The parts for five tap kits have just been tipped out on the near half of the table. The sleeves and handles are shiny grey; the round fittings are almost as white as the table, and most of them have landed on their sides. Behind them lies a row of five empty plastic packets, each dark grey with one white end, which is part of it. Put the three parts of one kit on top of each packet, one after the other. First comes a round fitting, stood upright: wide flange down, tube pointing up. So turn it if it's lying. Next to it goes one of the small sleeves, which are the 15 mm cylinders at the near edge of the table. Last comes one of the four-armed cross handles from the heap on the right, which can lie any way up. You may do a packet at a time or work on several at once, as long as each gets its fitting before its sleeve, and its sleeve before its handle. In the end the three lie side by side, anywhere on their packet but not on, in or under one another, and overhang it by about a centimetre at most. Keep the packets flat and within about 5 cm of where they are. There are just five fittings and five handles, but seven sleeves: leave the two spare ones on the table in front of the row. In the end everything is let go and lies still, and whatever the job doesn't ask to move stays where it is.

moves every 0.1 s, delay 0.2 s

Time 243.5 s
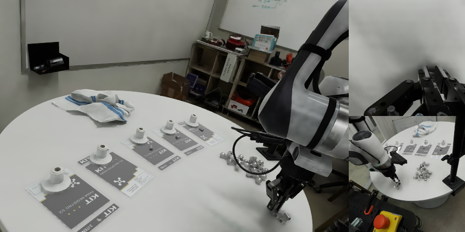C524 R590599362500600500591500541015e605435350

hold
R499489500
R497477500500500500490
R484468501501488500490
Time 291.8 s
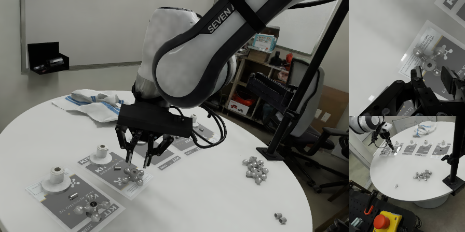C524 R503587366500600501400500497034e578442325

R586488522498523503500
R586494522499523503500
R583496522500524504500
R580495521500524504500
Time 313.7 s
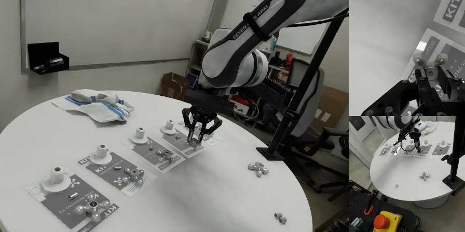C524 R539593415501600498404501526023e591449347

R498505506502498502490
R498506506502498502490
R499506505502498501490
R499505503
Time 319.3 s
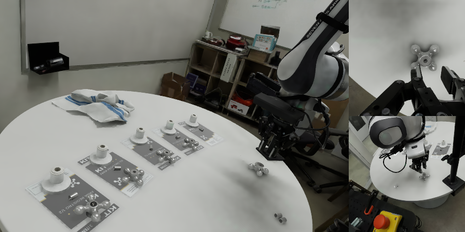C524 R595584406499600500443500582034e610425346

hold
R499510501
R498518501
R498519502
R497523503
R495525505
R494525506
R494524507
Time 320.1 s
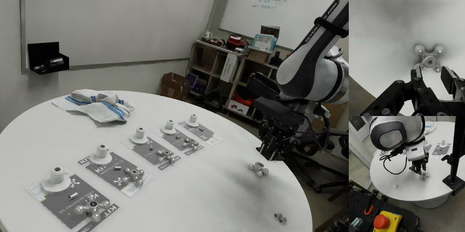C524 R596587404501600499443501582034e609427347

R494522507
R495520507
R495518506
R496516506
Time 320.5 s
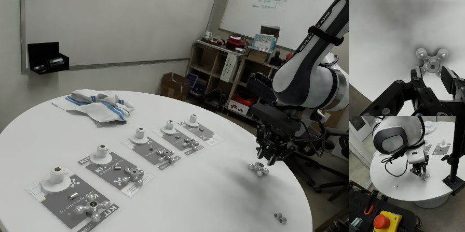C524 R596591404501600500443501582034e608430348

R496515506
R496514506
R495513506
R495511506
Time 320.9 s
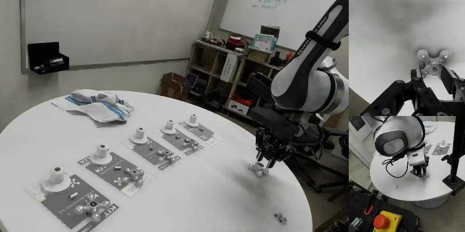C524 R596593404501600500444501583034e607432349

R494510506
R494510506
R495509506
R496509505
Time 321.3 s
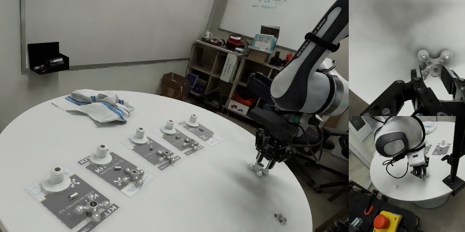C524 R596594404501600500444501583034e607433350

R498507504
R499504502
hold
hold
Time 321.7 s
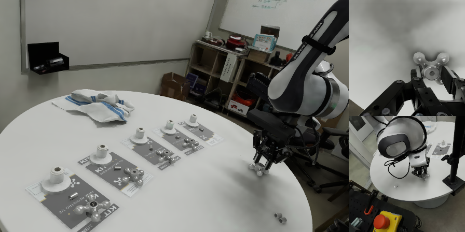C524 R595597405499600500444500583034e608434352

R500498499
R500498499
R501498499
R501498499
R501498499
R501498499
R501498499
R501498499
R501498499500500499466
R501498499500500499466
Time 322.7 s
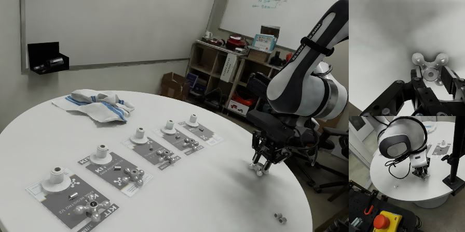C524 R594597406499600500443500582034e608435352

R501498499500500499468
R501498499500500499476
R501498499500500499477
R501498499500500499477
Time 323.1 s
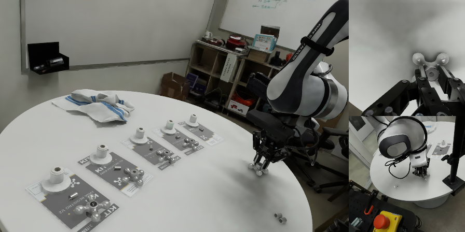C524 R594597406499600500443500582023e608435352

R501498498
R501499498
R501499498
hold
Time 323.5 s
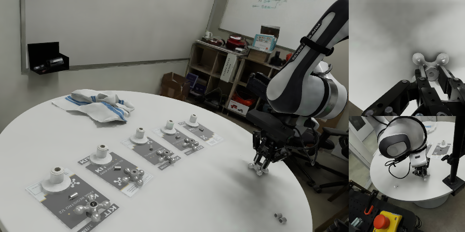C524 R594596406500600500442500582023e607435351

R500486500
R499473501
R485461514499493500490
R472454526499485500490
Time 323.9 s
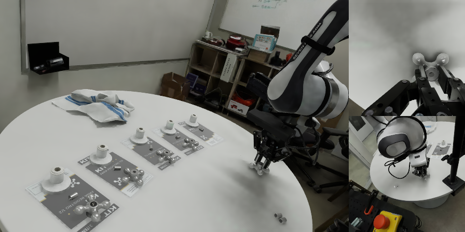C524 R595594406500600501442499582023e607433350

R458462541498476500490
R451473554498470500490
R449489562498466499490
R450501568499464498490
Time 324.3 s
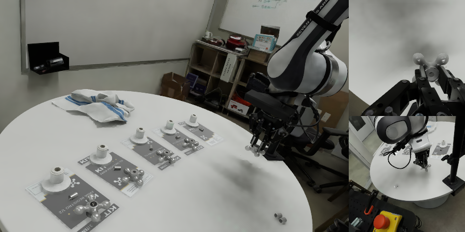C524 R584581414499600501430498571023e607428346

R450515569499464498490
R449524569499465499490
R460540557498472499490
R472551546498479499490
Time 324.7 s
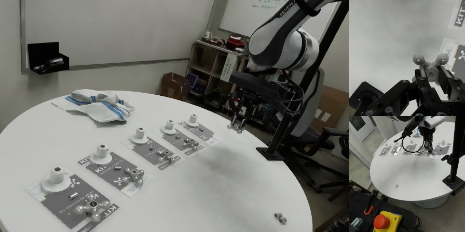C524 R568576431499600501410499543023e605435349

R485554532499487499490
R493552521499492499490
R497543514499494500490
R498533511499496500490
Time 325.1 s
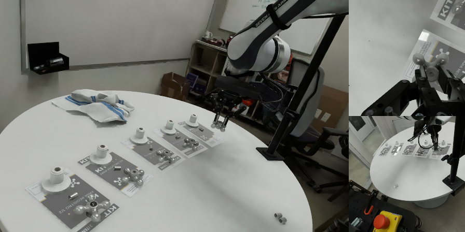C524 R561587439500600500405500530023e602448355

R498523510499496500490
R499516509500497501490
R499512508499497501490
R500511506
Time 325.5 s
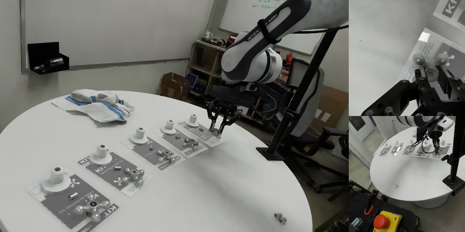C524 R561592440500600500404500529023e601454357

R501511506
R501511505
R501511504
R501508503
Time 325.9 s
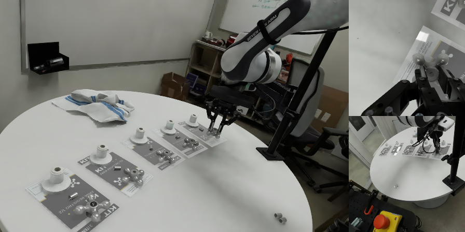C524 R561593441499600500404500527023e602456358

R500504502
hold
R498498499
R499497498
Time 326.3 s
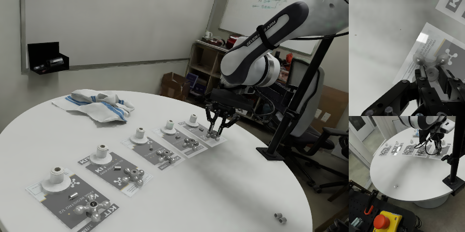C524 R561596442499600499403500526023e603458359

R500498498
R501498498
R501499498
R501499498
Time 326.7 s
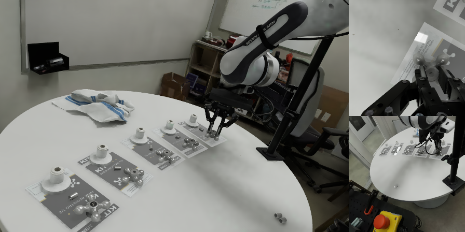C524 R560595442499600499403499526023e603458359

R501498498
R501498498
R501499498
R501498498500500499515
R502499498500500499515
R502499499500500499515
R503498499501500499509
R503498500
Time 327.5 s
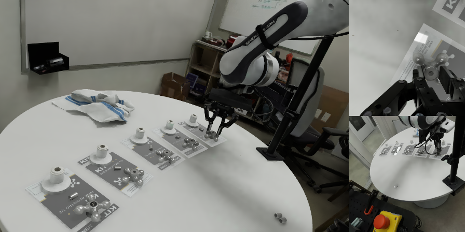C524 R560595442499600499403499526037e602458359

R503499500
R501499500
hold
hold
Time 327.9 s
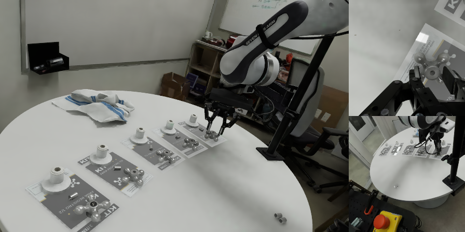C524 R561595442500600499403500525038e602458359

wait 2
R500489501
R500476501
R503457494
R507441485
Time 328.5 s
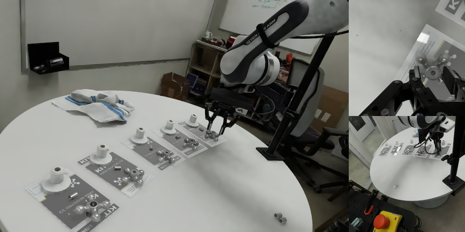C524 R561593442500600499403500525038e603455358

R516438466
R524441450
R531446438499501500540
R534450433500500500540
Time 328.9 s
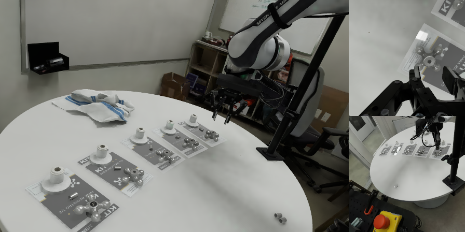C524 R563578438500600500403500526038e605441353

R529455442500500500540
R524459453501500500538
R514471471501500501529
R507483486502500501520
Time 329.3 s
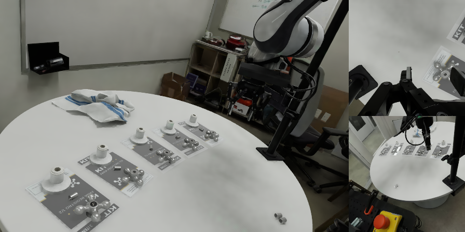C524 R572565421501600498403501526067e610424344

R502492496502500501511
R499498503
R497500506
R496500507
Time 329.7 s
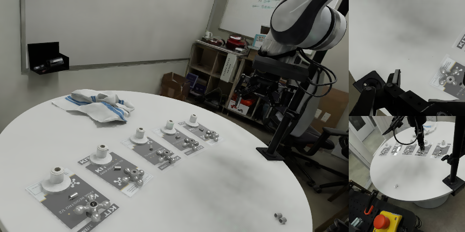C524 R575561416501600498403501526087e613417339

R496500507
R497500505
R498500504
R498501504
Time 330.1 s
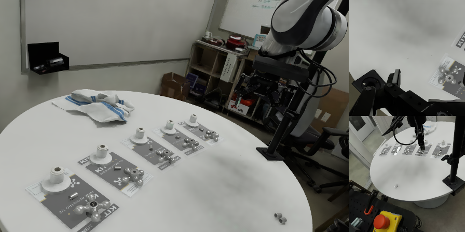C524 R575560417500600500403500526087e613417339

R499501503
R499501503
R499501503
R499502502
R499502501
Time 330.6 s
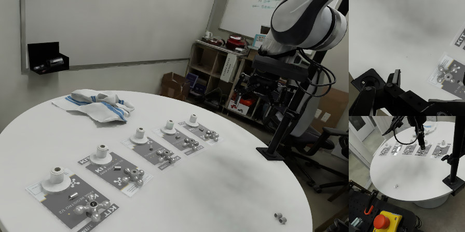C524 R574560418500600500403500526087e613417339

R500502500
hold
hold
hold
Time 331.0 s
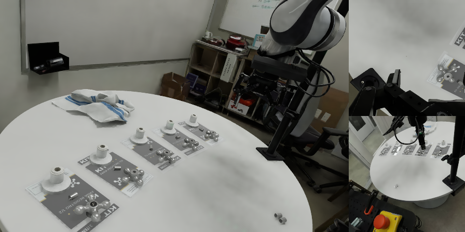C524 R574561418500600500403500526087e612418339

hold
hold
hold
hold
